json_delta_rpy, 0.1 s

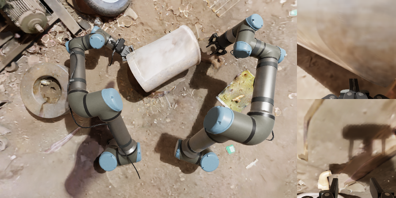R 686 -345 70, -19 31 -93, -88 -48 1, 50. L 643 142 19, -50 -78 -38, -86 49 13, 0. Camera 451 17 1110, -8 4 -100, -1 -100 -4

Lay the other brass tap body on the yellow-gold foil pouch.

{"right": {"position": {"x": 17.3, "y": 38.2, "z": 0.4}, "rotation": {"roll": -0.5, "pitch": -0.8, "yaw": 0.8}}}
